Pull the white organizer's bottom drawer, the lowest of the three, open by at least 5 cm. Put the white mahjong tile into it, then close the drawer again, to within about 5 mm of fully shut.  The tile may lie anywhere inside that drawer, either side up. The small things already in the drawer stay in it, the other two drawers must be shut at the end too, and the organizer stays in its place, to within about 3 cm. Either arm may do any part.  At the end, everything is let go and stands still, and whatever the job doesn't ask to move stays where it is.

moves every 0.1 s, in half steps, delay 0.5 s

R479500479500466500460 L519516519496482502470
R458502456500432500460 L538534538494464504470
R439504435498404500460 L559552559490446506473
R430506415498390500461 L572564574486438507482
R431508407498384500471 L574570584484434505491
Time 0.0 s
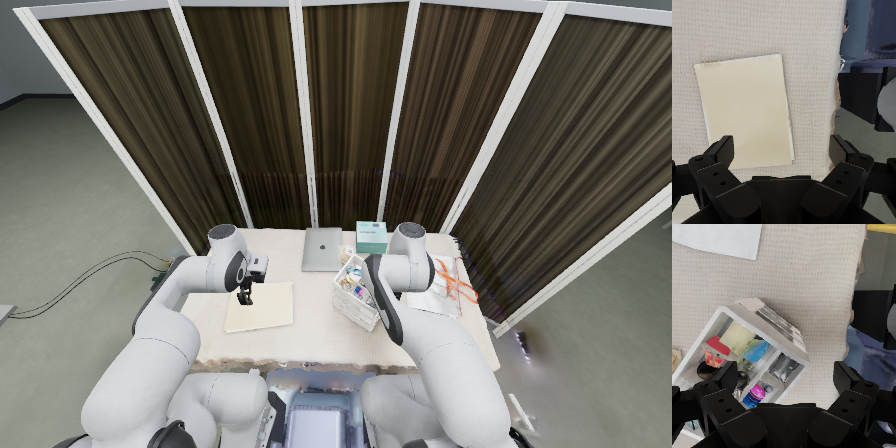C547 R548710364497600501500501400085e548627245 L425713364500600498501498400085e422626247

R435510405498382500480 L575572588484432505500
R439512407498380498489 L575570590484432503500
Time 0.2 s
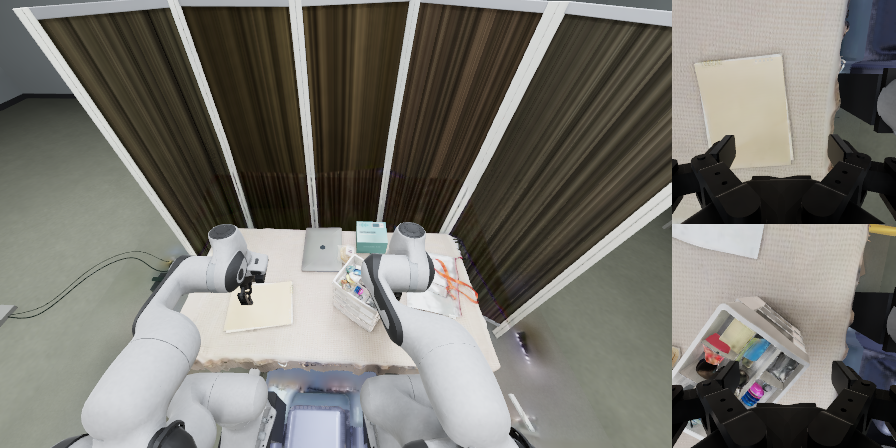C547 R546710364497600502507502400077e548627244 L425713364500600498504498400078e423626248

R439514409498380498500 L575570592484430503500
R444520417496380496500 L577570592484430503500
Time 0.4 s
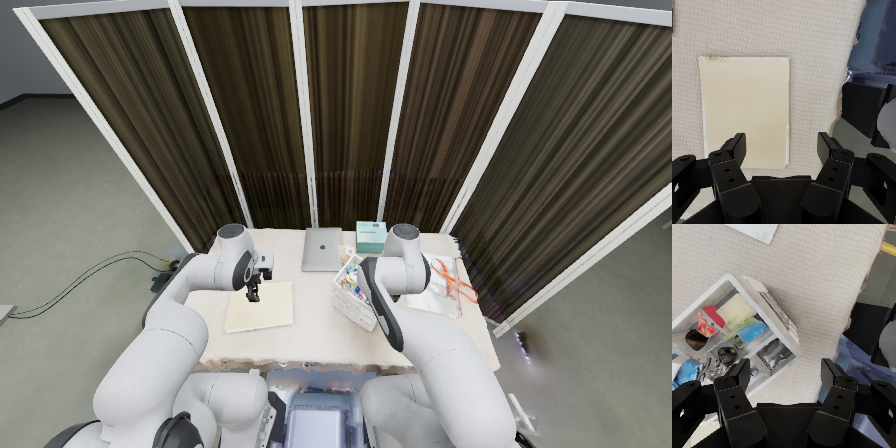C547 R541709361497600501530501405059e551628242 L429716367498600497517498402060e424624252

R448526427496380494500 L579570592484430503500
R457536438494380492500 L581570590484430503500
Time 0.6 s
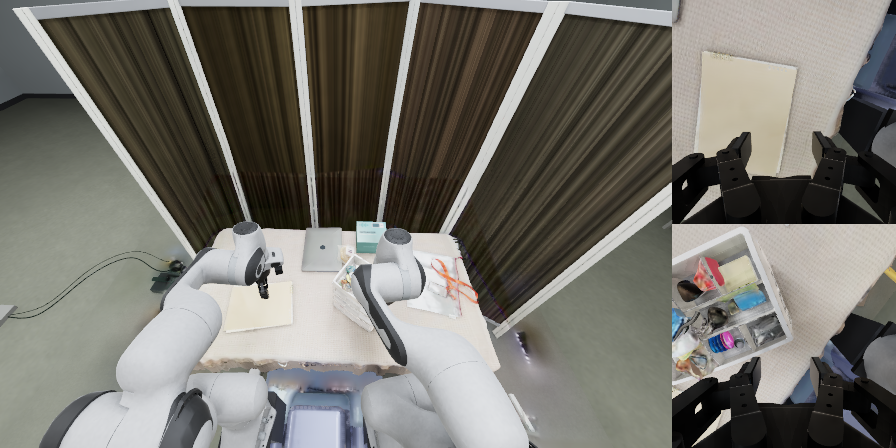C547 R535709356497600499556501417040e556631239 L435721371497600494533496406055e426621261

R461542450491380488500 L581570588486430503500
R468552462489382485500 L583572588486430505500
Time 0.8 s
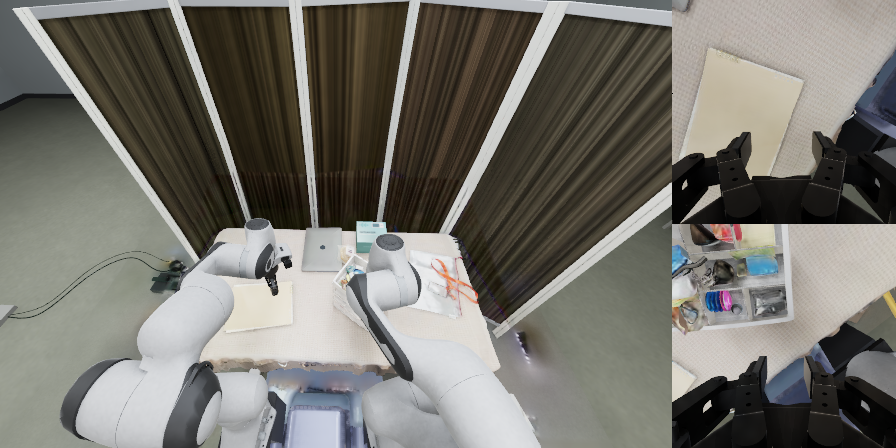C547 R530709350497600498578501437034e562633236 L440725377496599491548494413055e427619272

R471558473487384481500 L584572586486430507500
R473568489487384477500 L590572586486432507500
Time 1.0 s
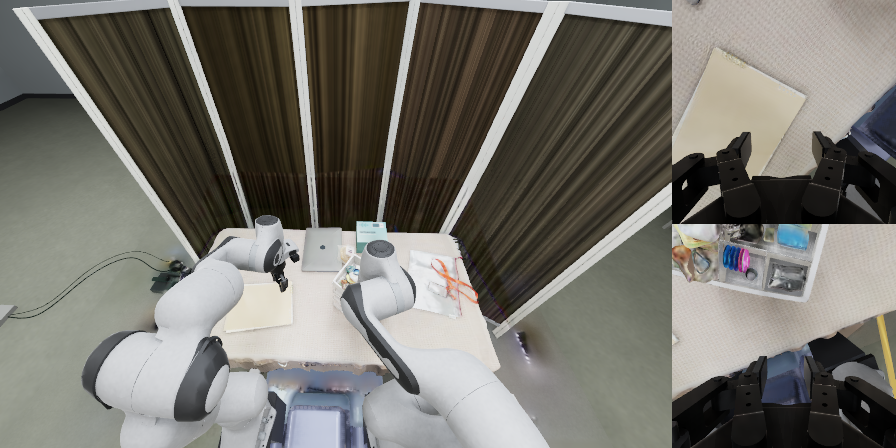C547 R524710345499600497593500463034e568636235 L445730382496599487562492422055e428618282

R474578503487382473500 L594574583486432509500
R477588519488382469500 L600576581486434509500
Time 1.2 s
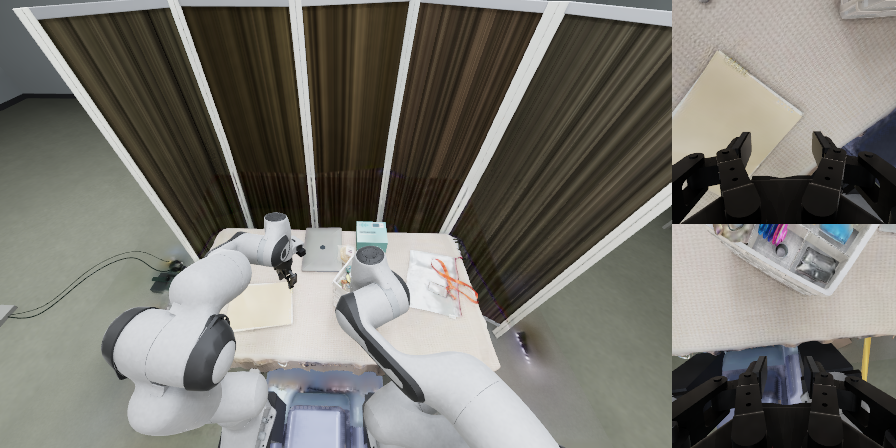C547 R520712341501600497600498492034e574637237 L450734387498599483575490434055e428619292

R479596527488384467500 L604576579487434511500
R484604537488386463500 L612578576487434511500
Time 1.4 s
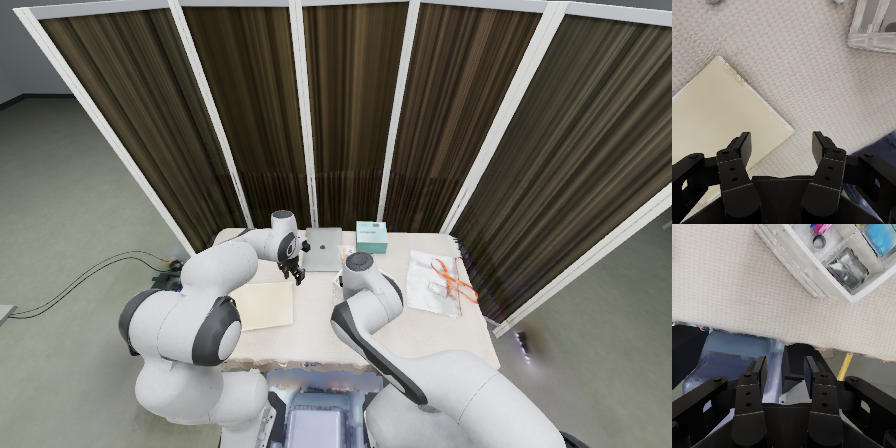C547 R517715338506600496598495521034e578636240 L456739392500598480585489449055e428620302

R488610545488388461500 L618578574487432511500
R493616552488388459500 L622578570487434511500
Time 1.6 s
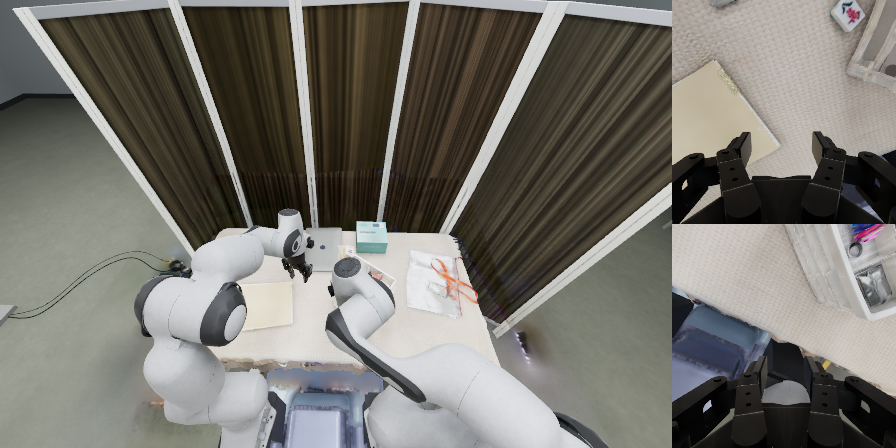C547 R515718337512599497587491548034e580634246 L462743396503597477593489465055e428623311

R495620558488388457500 L623576566487436511500
R495622560488388457500 L611566558486444509500
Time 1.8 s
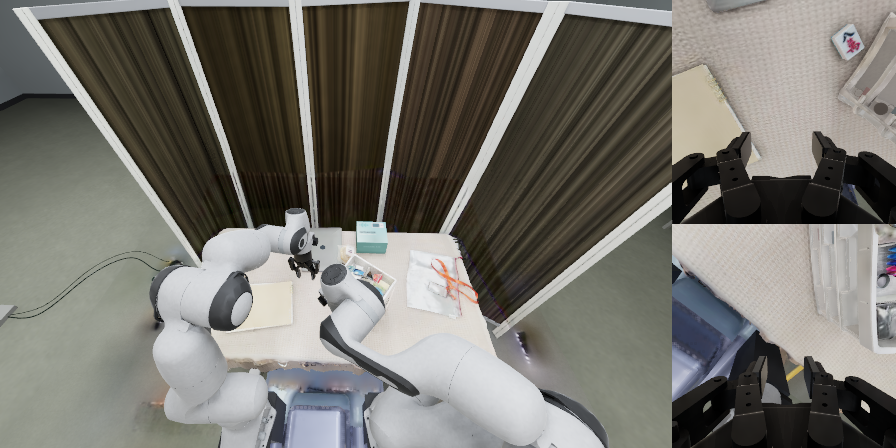C547 R514722337518598499574487566034e580631250 L467747400505597475597489477055e429626317

R493624558488388455500 L599556551488450507500
R493624556488390455500 L564538539492466502500
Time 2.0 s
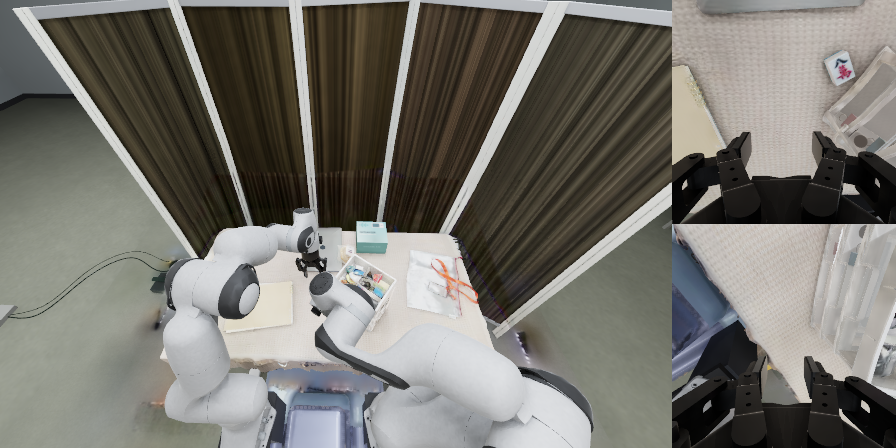C547 R512730340528596506544482588034e575626259 L477753405507596472600492498055e431632327

R493626556488390455500 L537520528494480500500
R495616550488402459500 L517506519496488500500
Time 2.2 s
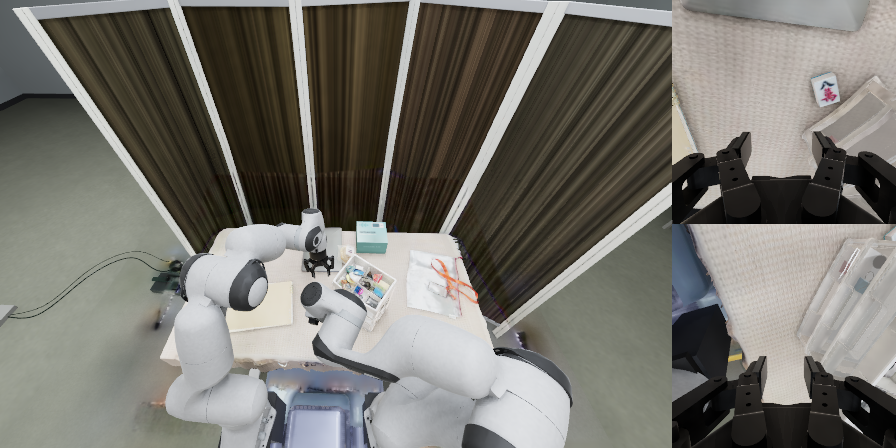C547 R511737345535593513516480597034e568622266 L485758408509595471599495514055e434637334

R494606546488412463500 L507498516496492500500
R494574532491442474500 L506496510496494500500
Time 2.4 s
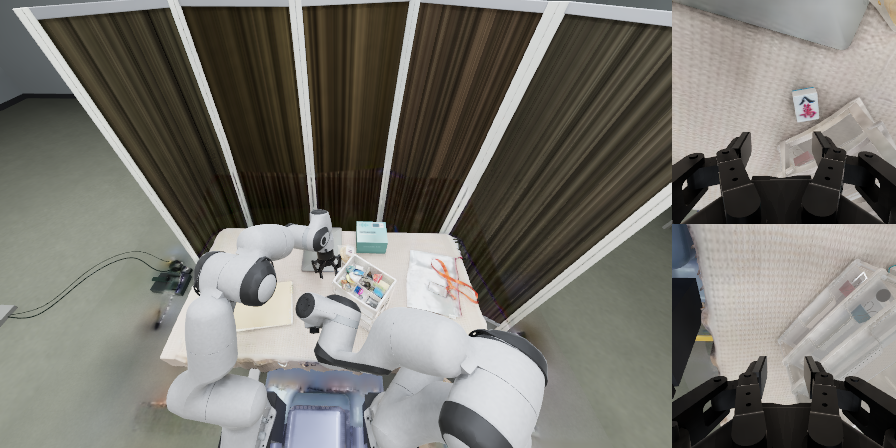C547 R511745350540589523487480597034e561620273 L493763411510595470596498527055e437642339

R491548522491466484500 L508498506
R491526514494484492500 L508500504
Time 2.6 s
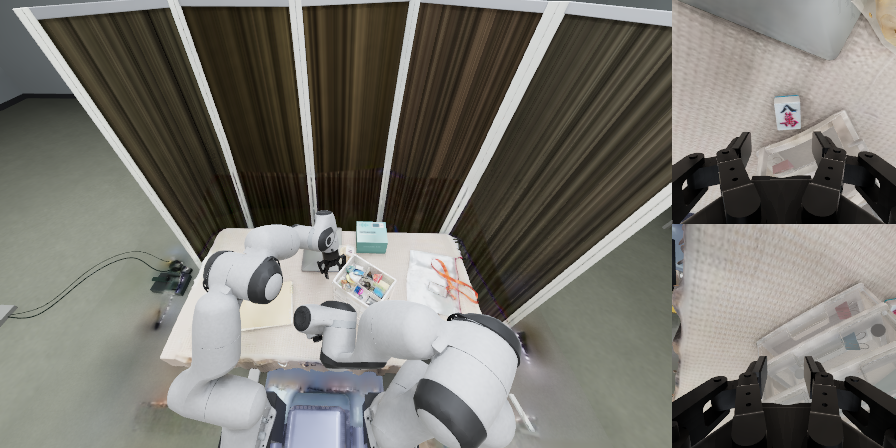C547 R510753354542584534458484589034e552618280 L498766413512594469594500535055e440646342

R491512510496490496500 L506504502
R492508506498492498500 L504504502
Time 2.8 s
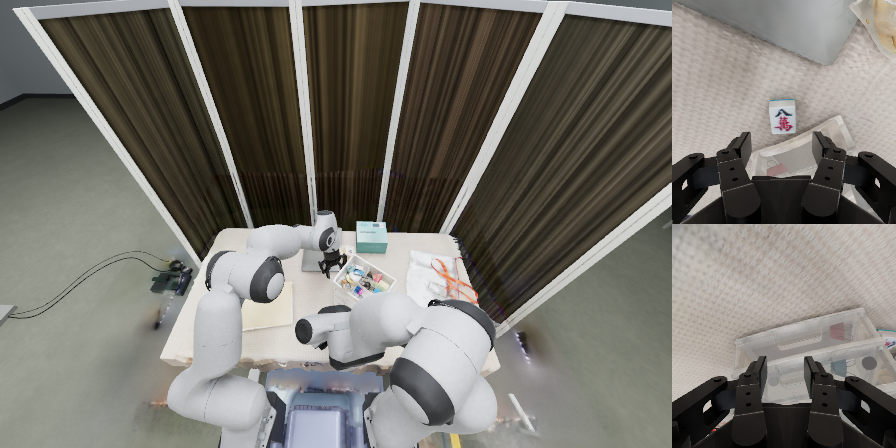C547 R510758357541581542440489580034e546618285 L499767414512594469593500536055e440647343

R494508504498494500500
R498508502
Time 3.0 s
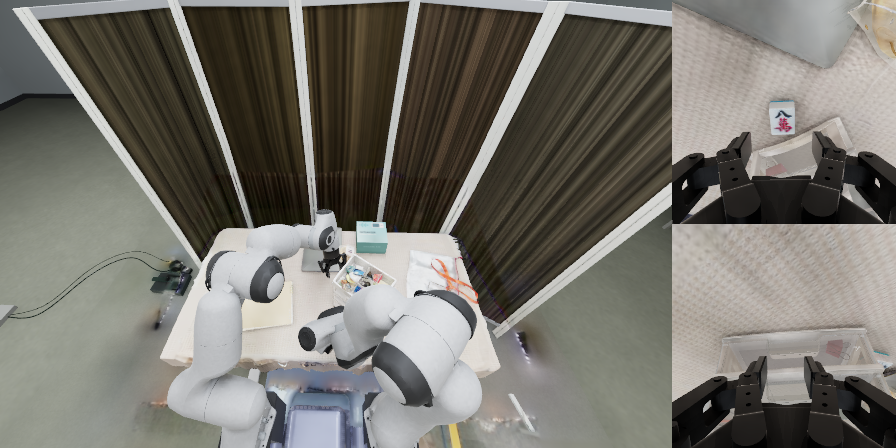C547 R511766359539579548425497566034e539619292 L499766415513594469593500538055e440647343

R500508502
R500504502
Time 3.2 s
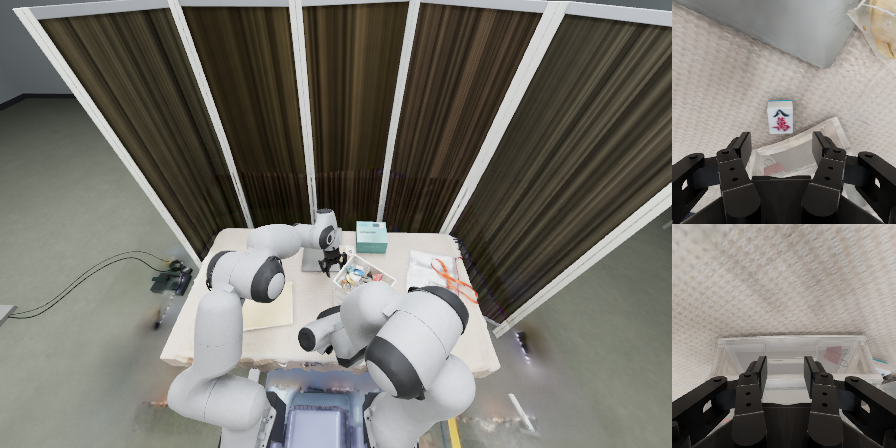C547 R510767360539578548423499564034e537620294 L499766415513594468592500539055e440648343

hold
hold
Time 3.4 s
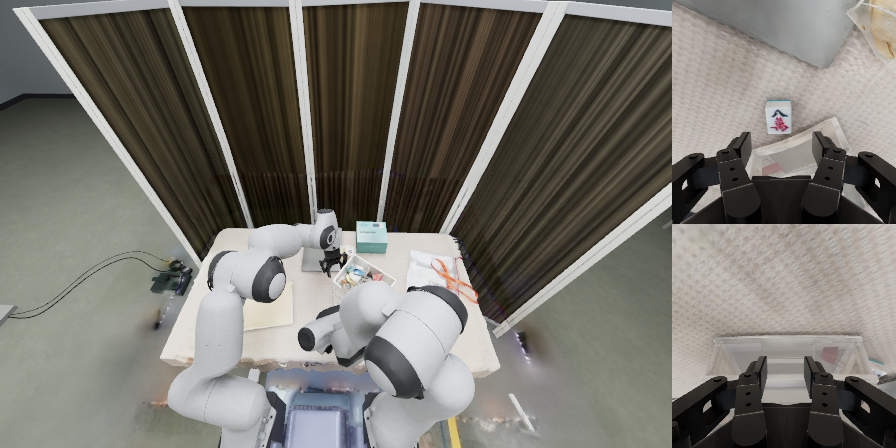C547 R510767361538578549422499563034e537620294 L500766415513594468592500539055e441648344

hold
hold
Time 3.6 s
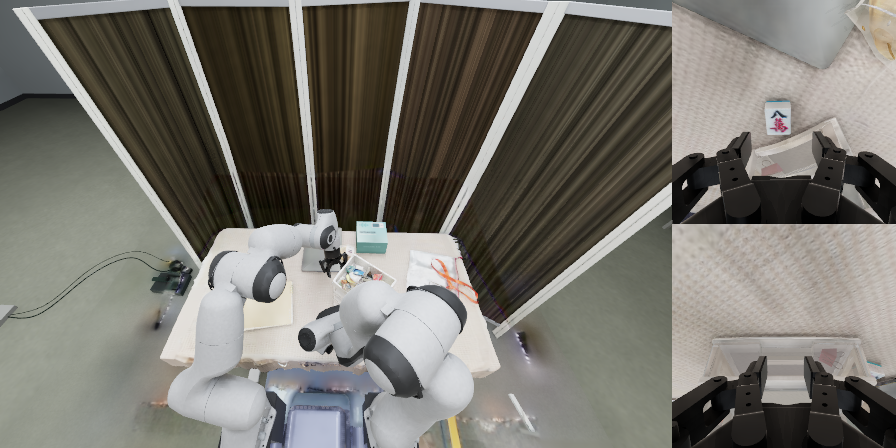C547 R509767361538579549422499562034e536620295 L500767416513594468592501539055e441649344

hold
hold
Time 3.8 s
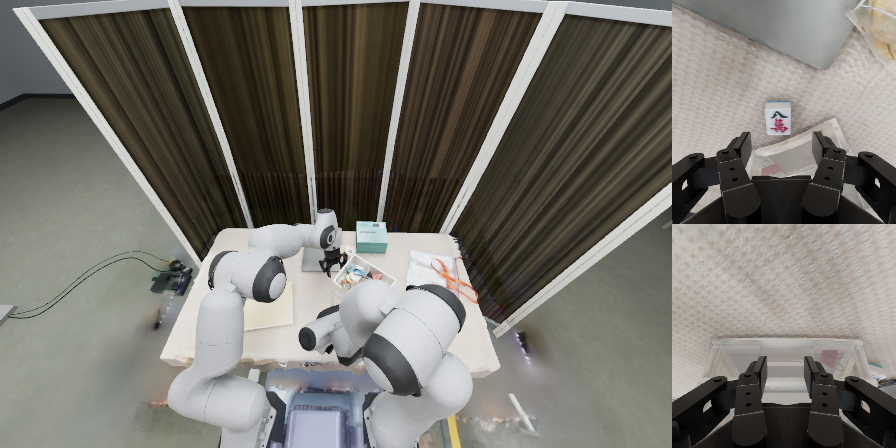C547 R510768361538579548421500562034e536620295 L500766416513594468592501539055e441649344

R504522504502502498500 L500522492502498500500
R506546510506502496500 L499546486502494500500
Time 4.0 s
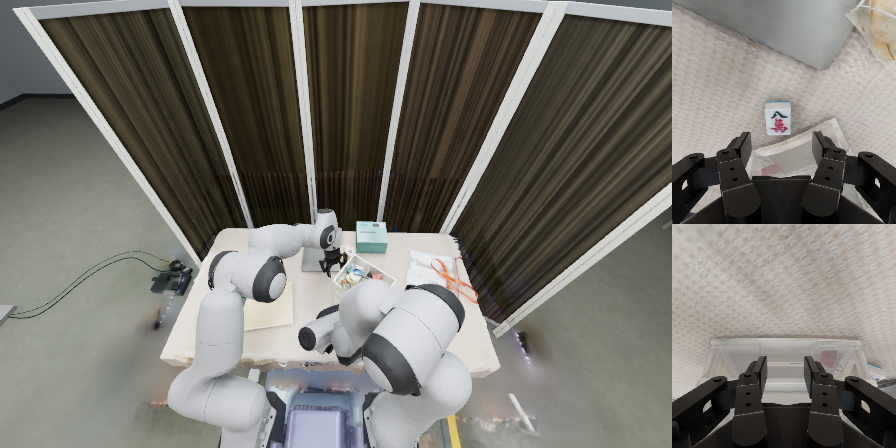C547 R509768361538579548421500562034e536620295 L500766416513594468592501539055e441649344

R509566514508502494500 L501566480502492500500
R509580516510504494500 L503580480502490500500
R509572518508506494500 L505576482502492498500
R509560522508506494500 L507564488504494498500
R513538529508504496500 L508550492
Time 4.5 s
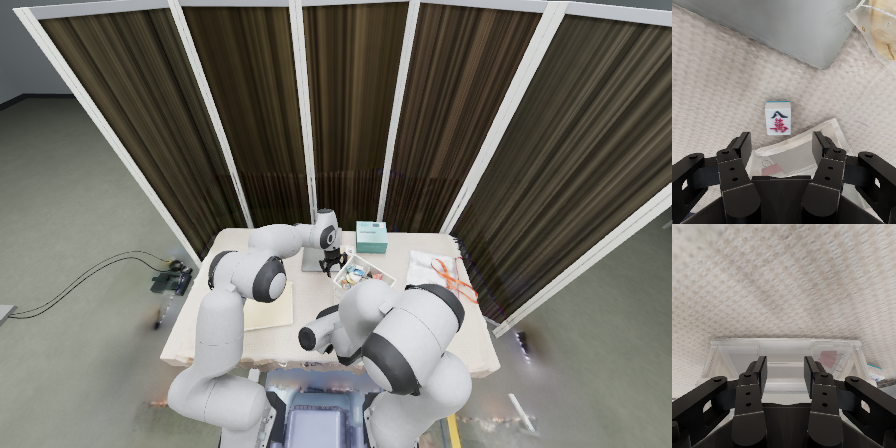C547 R509769361538579549421500561034e535620296 L500767415513594468592501539055e441649344

R518522535508504498500 L508542494
R522508535508504498500 L506528498
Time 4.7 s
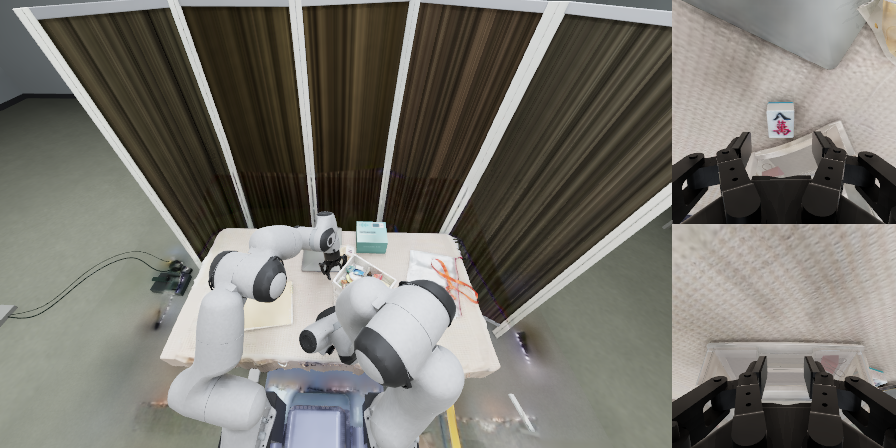C547 R510772362538577550421500561034e531622300 L499771414513594467591501540055e441650345

R522502533506504498500 L506520500
R519498529506504500500 L504514502
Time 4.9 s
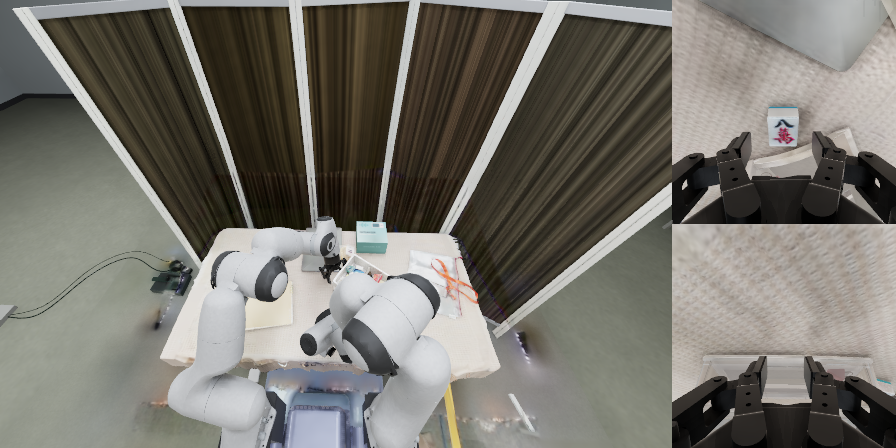C547 R511777362539577551421500561034e527624303 L500775412514593467591501542055e442651345

R517498525506504500500 L502510504
R513498519 L502510504
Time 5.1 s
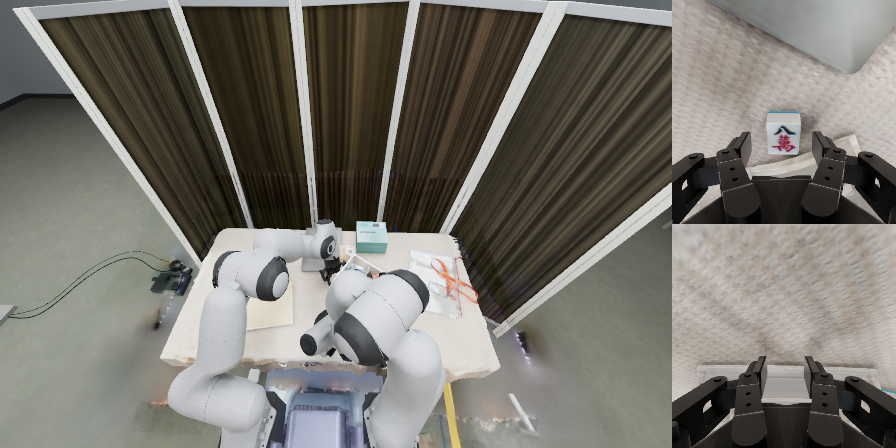C547 R511781363540576551421501561034e523626308 L500779411515593467590501543055e442652347

R511500511 L502510504
R506500508 L502508500
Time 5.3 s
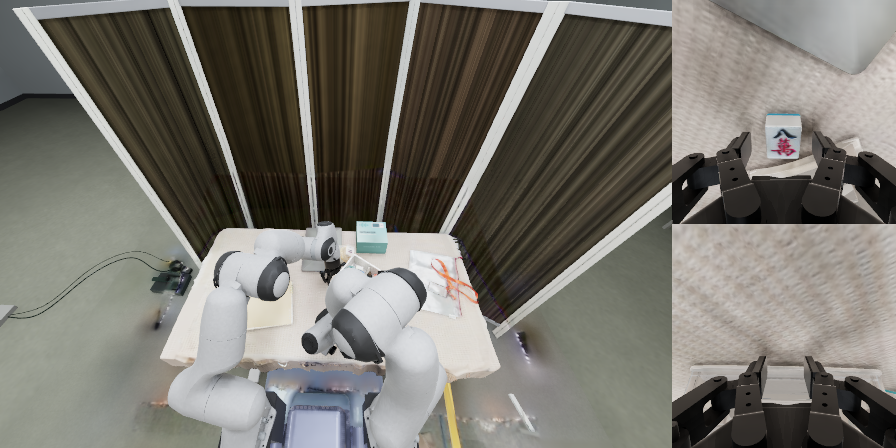C547 R513782366541576551421501561034e523627310 L500781411515593467590501543055e442653347

R504500506 L502506498
R504500506
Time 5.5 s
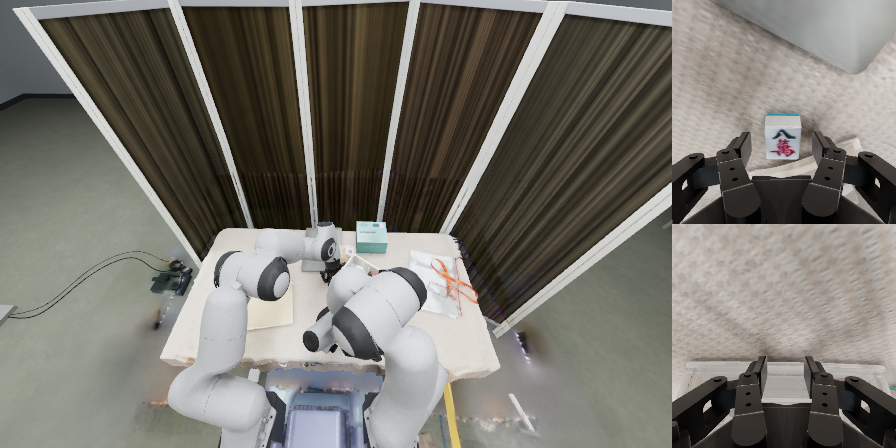C547 R514782367541575551421501561034e523627310 L500781411515593467590501543055e442653347

R504500506
R504500506
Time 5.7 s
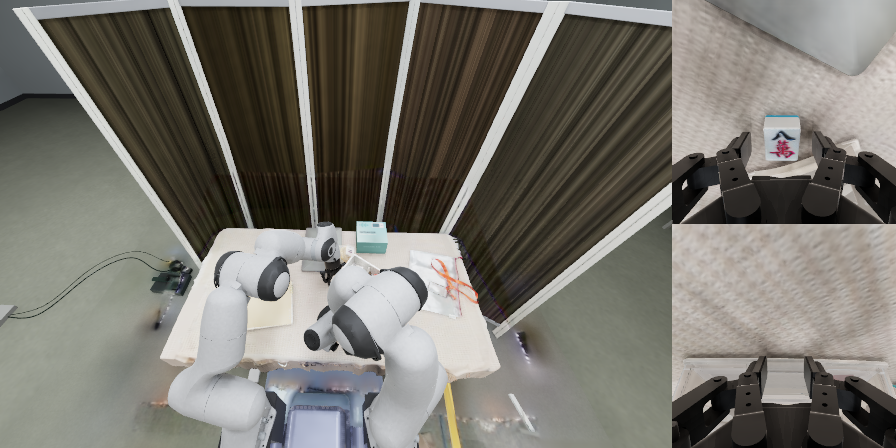C547 R515782368541575552421501562034e523627311 L501781411515593468590500543055e442653347

R502500504
hold
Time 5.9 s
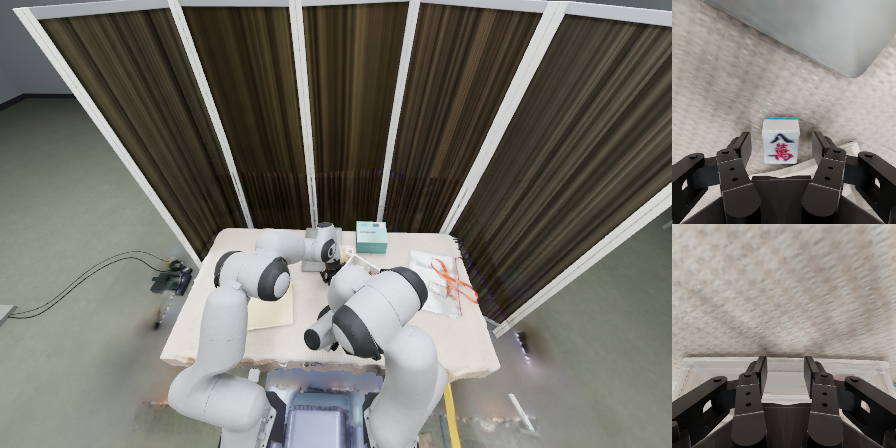C547 R515782369541575552421501562034e523627311 L501782411515594469590500543055e443653347

hold
hold
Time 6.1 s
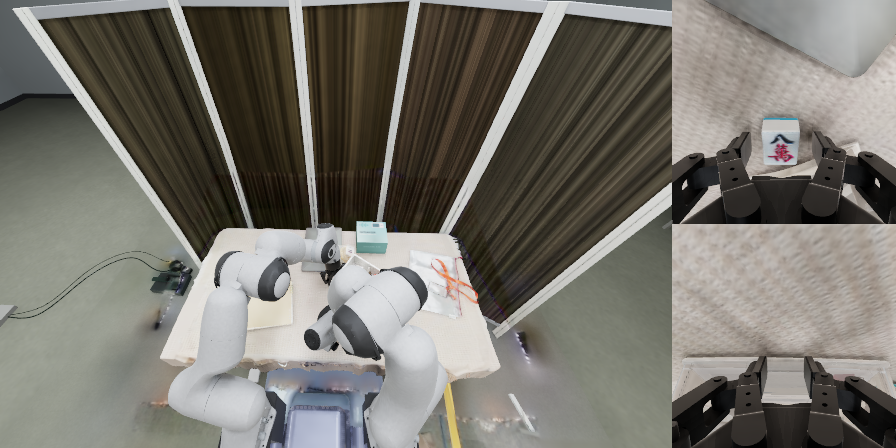C547 R515782369541575552422501562034e523628311 L501783411515594469590500543055e443653347

hold
hold
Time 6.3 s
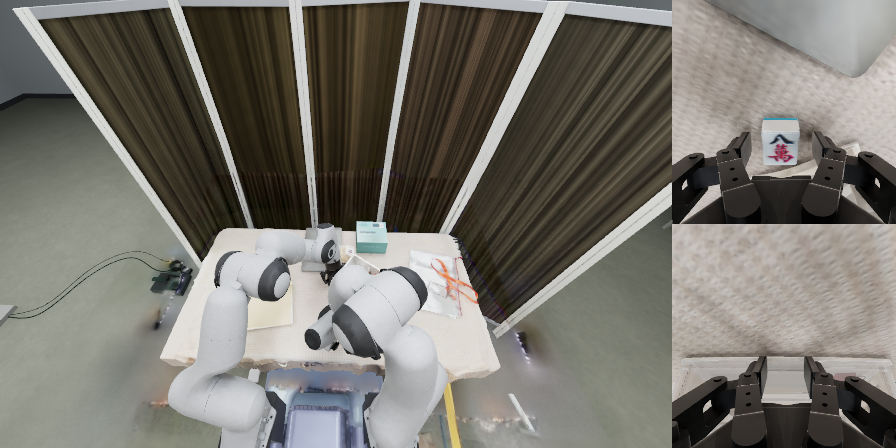C547 R515782369542575552422500562034e523628311 L501783411515594469590500543055e443653347

hold
hold
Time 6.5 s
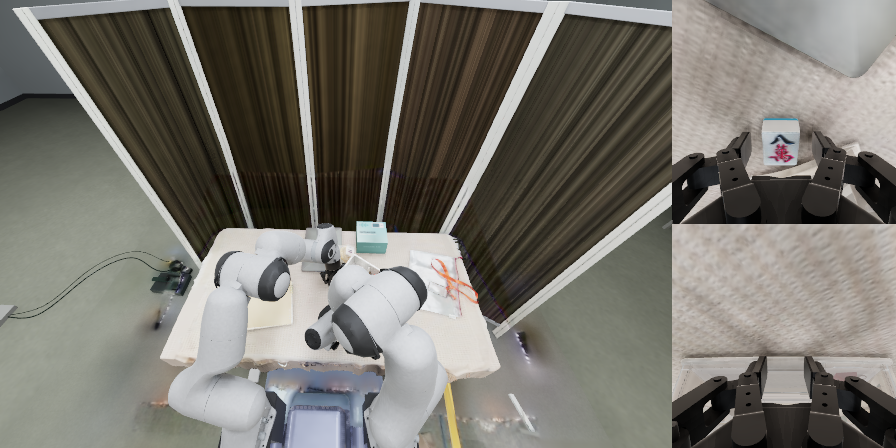C547 R515782369542575552422500563034e523628311 L501783411515594469590500543055e443653347

hold
R502498500500500498521 L500498500500500500460
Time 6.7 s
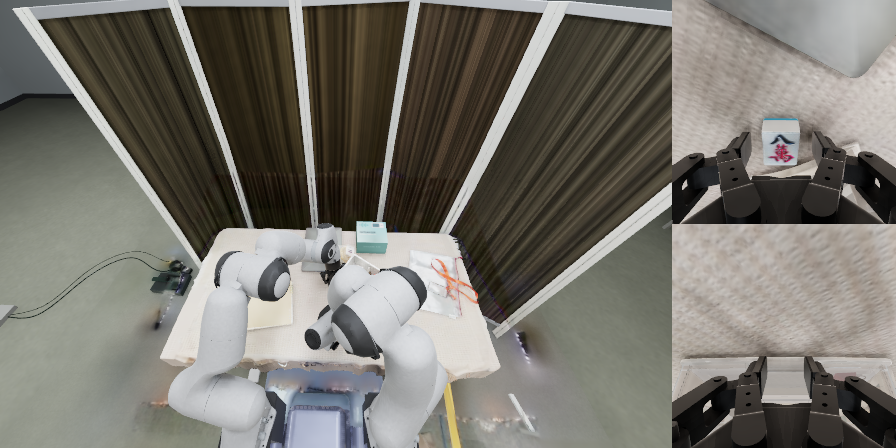C547 R515782369542575552422500563034e523628311 L501783411515594469590500543055e443653347

R500498500500500500521 L498498500500500500460
R500498500500500500518 L498498500500500500460
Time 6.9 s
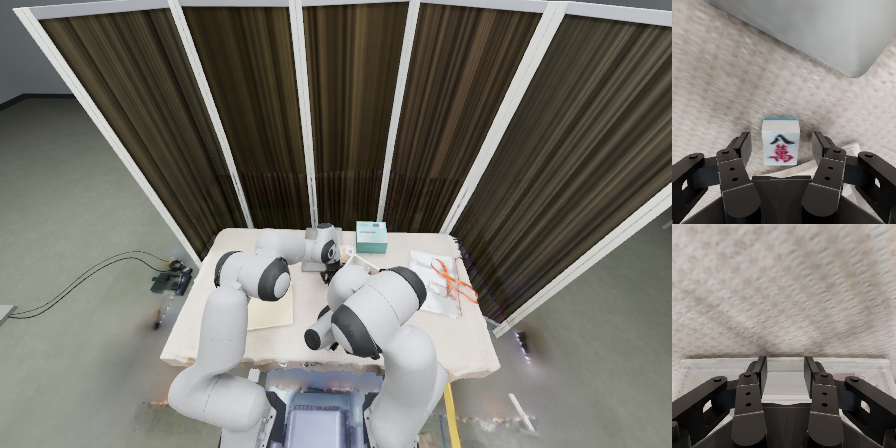C547 R515782369541575552422500563034e523628311 L501783411515594469590500543055e443653347

R500498500498500500510 L498498500500500500460
L498498498498500500466
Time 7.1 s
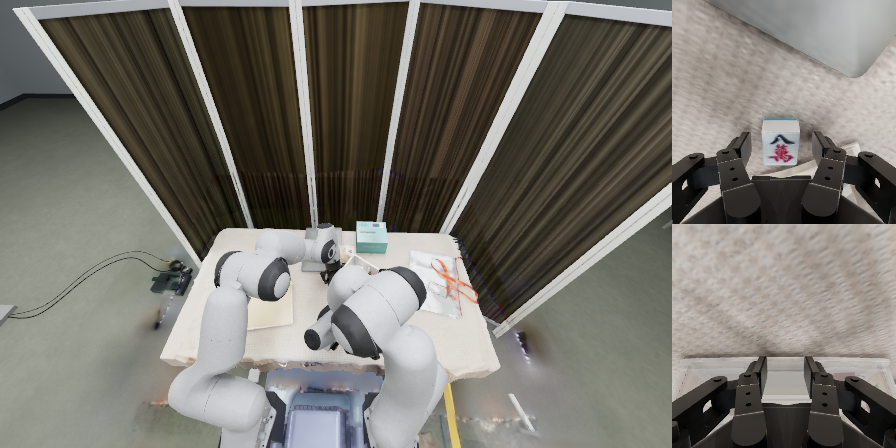C547 R515782369542574552422500563034e523628311 L501783411515594469590500543055e443653347

R498496500 L498500498498500502470
R494496496 L490472504500506502470
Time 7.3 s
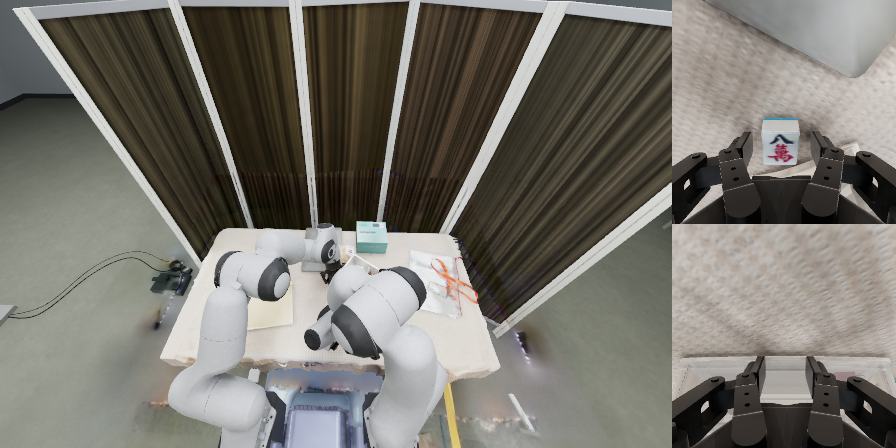C547 R515782369542574552422500563041e523628311 L501782411515594469590500543048e443653347

R492496492 L483446513500510502470
R483496483 L454424502508540502490
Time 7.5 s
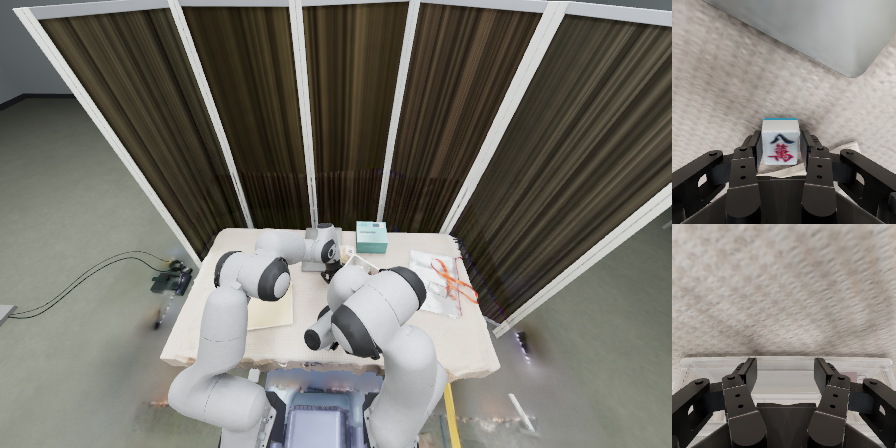C547 R515782369542574552422500563053e523628311 L501782411515594469590499543035e443653347

R475496473 L425412492516570501490
R460496454 L399412477522600503490
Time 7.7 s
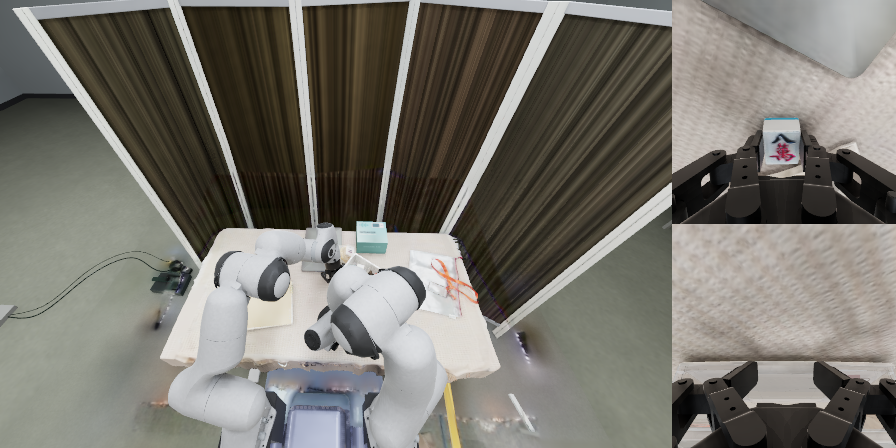C547 R515782369542574552422500563055e522628311 L501782411515594469590499543031e443653347

R449496438 L378414460526616503490
R444494427 L373420444524624503490
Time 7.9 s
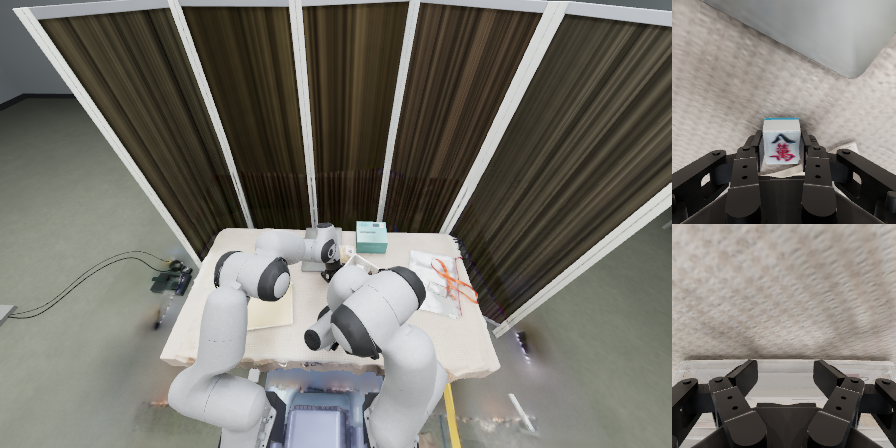C547 R515782369542574552422500563054e522628311 L501781411515594470590499543031e443652346

R442492421 L377426436524628501490
R453492434 L386438430522630499490
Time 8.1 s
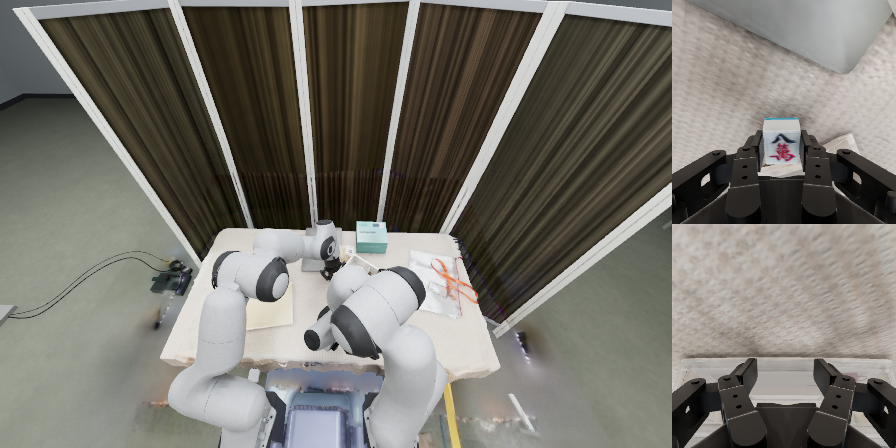C547 R515782369542574552422500563054e522628311 L499777412513595470593498536031e442650344

R465490448 L394448423520632497490
R480490469 L406458423514624497490
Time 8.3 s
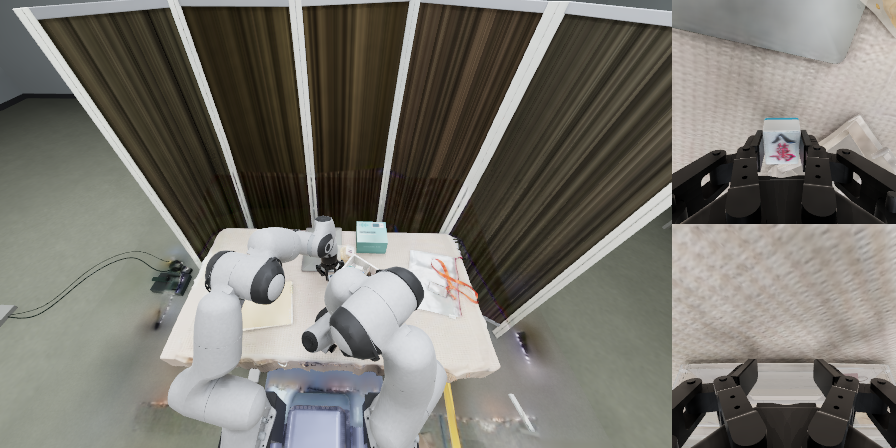C547 R513782367542575552422500563054e522628311 L495772413509596473598496520031e441646342

R493488482 L416466424512618497490
R499488490 L439478445510584499490
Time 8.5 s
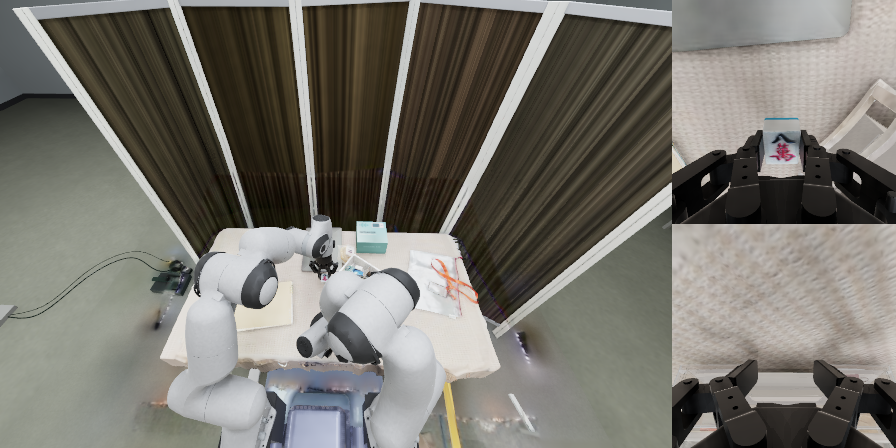C547 R508783362542575551423500563054e520628309 L484765410500598479598496483031e437638334

R502488492 L462488466508552502490
R502488492 L479496483506528502490
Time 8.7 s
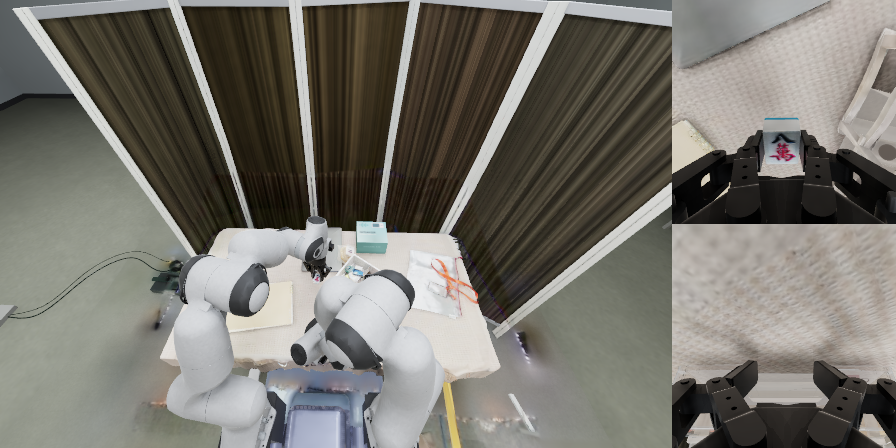C547 R505783358542575551423500563055e518628307 L478761407496598483592497460031e435633329

R502488492 L492500496504516502490
R502490494 L494504502504512502490
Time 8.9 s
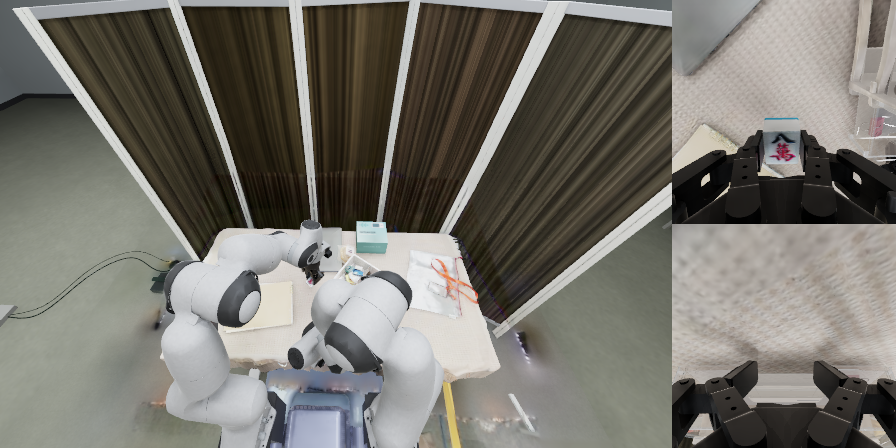C547 R503783355542575552422500563055e517628306 L471757401493599489570497429031e432627319

R502490494 L494504504502510502490
R504492498 L494504504502508502490
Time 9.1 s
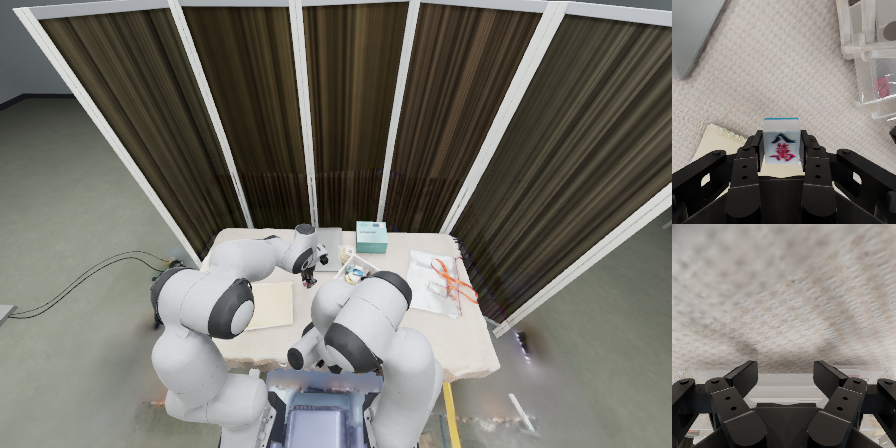C547 R503783355542575552422500563055e517628306 L466755396492599492555497417031e431624313

R506494500 L496504504
R504496502
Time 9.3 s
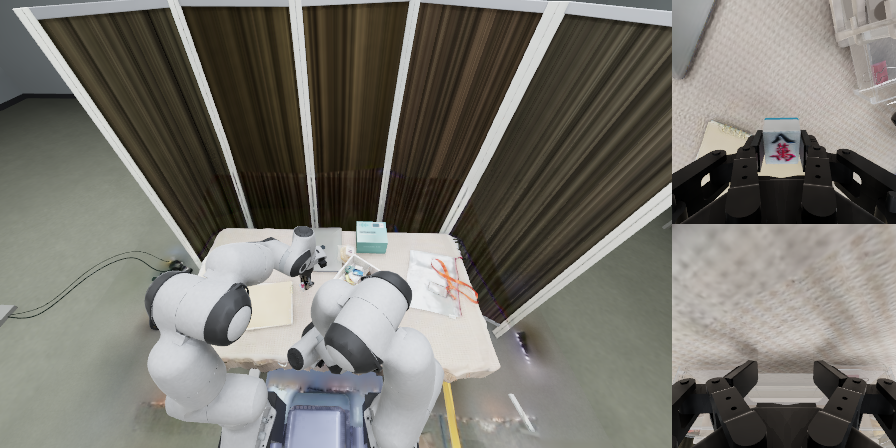C547 R503783354542575552422500563055e517628306 L465754395492599493551498414031e431623311

R504498502
hold
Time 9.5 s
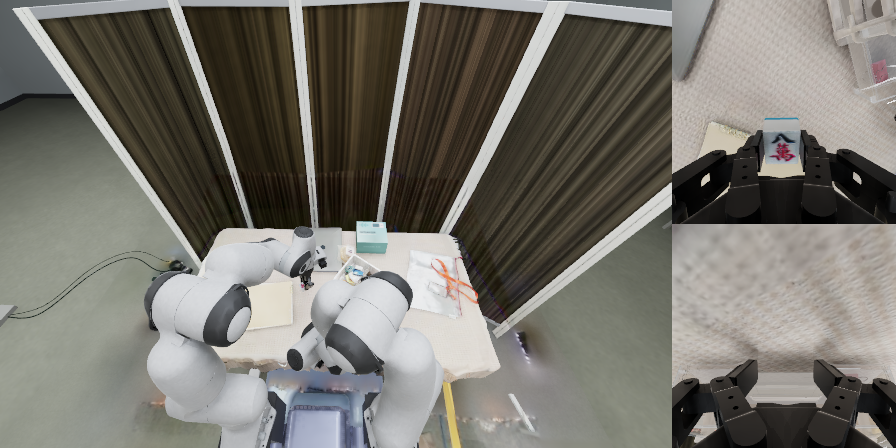C547 R502782354542575552422499563054e518628306 L465754395492599494549499413031e431623310

hold
hold
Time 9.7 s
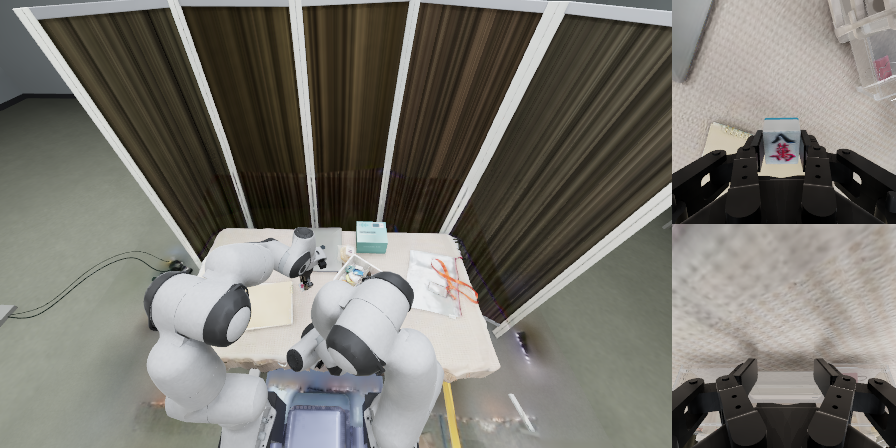C547 R502782354542575552422500563054e518627305 L465754395491599495547499412031e430623310

hold
hold
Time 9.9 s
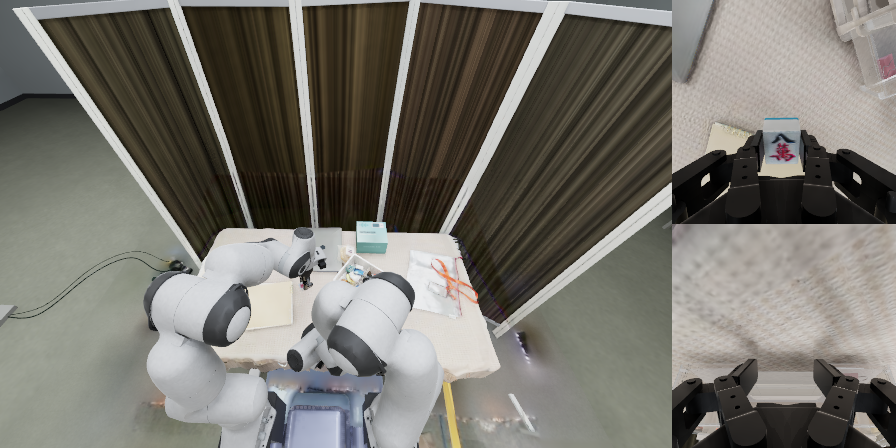C547 R502782353542575552422500563054e518627305 L464754395491599495546500411031e430623310

hold
R498502500502500500487 L502500500
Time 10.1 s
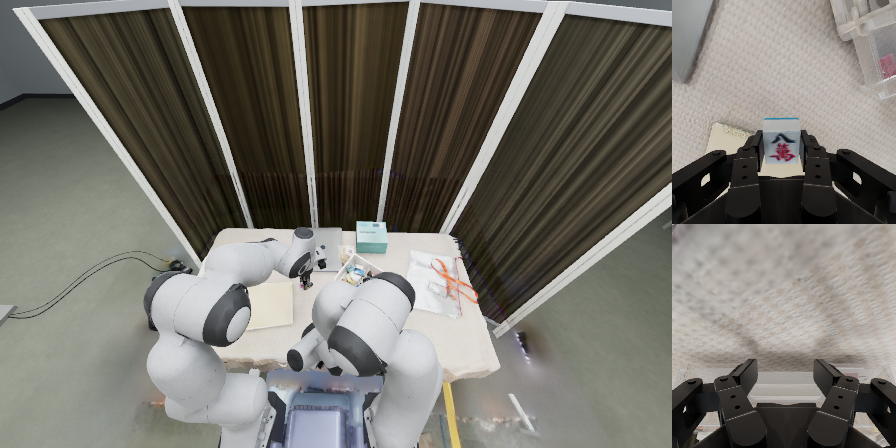C547 R503781353542575552422500563054e519627305 L464754395491599495546500411031e430623310

R498502500502500500487
R496502498502500500488
R494502494
